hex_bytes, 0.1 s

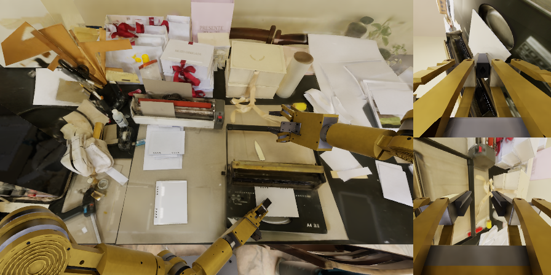R 243 497 335, -16 76 63, 3 -64 77, 43. L 234 655 92, 69 51 51, -42 86 -29, 0. Camera 703, 3 88 48, 100 -4 0

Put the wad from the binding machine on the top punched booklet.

80080080080080080082C80680E7E78007F97F7FFF
